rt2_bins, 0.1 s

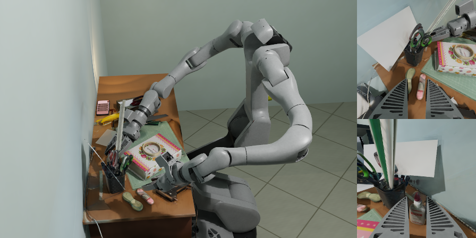R 657 111 88, 59 71 -38, 77 -64 -1, 43. L 498 351 119, 53 -53 -67, -71 -71 0, 47. Camera 510 1569 1261, -9 -82 -56, -99 10 0

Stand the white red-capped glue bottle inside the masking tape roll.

0 129 129 128 128 128 128 161 128 128 128 128 128 128 153
